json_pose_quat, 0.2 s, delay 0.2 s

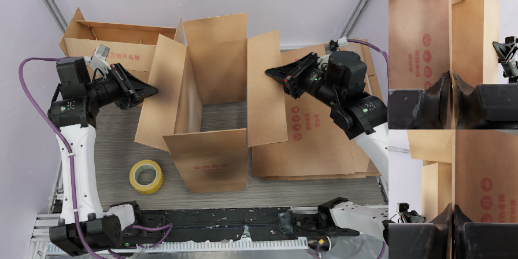R 325 -110 384, 81 49 -30, -8 -42 -90, 3. L 286 207 378, 64 -67 -37, -1 -49 87, 3. Camera -148 64 963, 47 4 -88, 0 -100 -5
{"right": {"position": [0.325, -0.110, 0.384], "rotation": [0.460, -0.759, 0.277, -0.368], "gripper": 0.003}, "left": {"position": [0.286, 0.207, 0.378], "rotation": [0.476, 0.811, 0.168, 0.295], "gripper": 0.003}}

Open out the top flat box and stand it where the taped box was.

{"right": {"position": [0.323, -0.110, 0.374], "rotation": [0.447, -0.771, 0.256, -0.376], "gripper": 0.000}, "left": {"position": [0.297, 0.212, 0.381], "rotation": [0.487, 0.804, 0.162, 0.300], "gripper": 0.000}}
